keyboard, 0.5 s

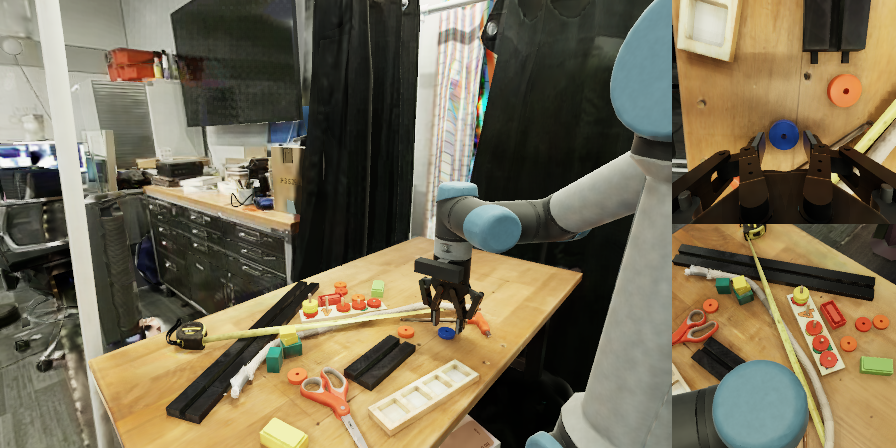R 236 404 683, 0 100 1, -76 -1 65, 43. Camera 437, 0 25 97, 100 2 0

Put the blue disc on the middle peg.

> f2
